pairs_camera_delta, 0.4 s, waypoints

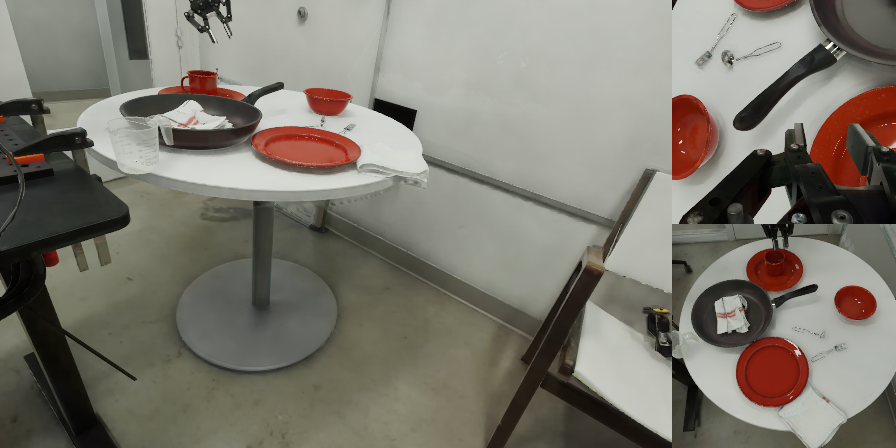R -320 -525 1026, 43 89 15, -89 44 -11, 36. Camera 307, 13 -85 -51

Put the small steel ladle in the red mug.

position x=+101 y=+72 z=-39 rotation rx=+20.3 ry=+24.9 rz=+17.4 grip=-1
